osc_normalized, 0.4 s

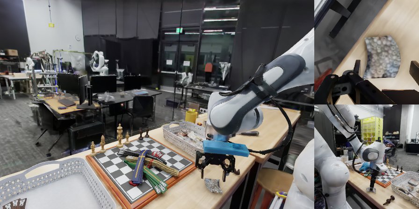R 264 -23 29, -12 10 -99, 80 60 -3, 74. Camera 58 498 443, 70 -67 -24, -68 -73 6

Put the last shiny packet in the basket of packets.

[-0.006, 0.011, -0.067, 0.000, 0.000, 0.000, -0.75]
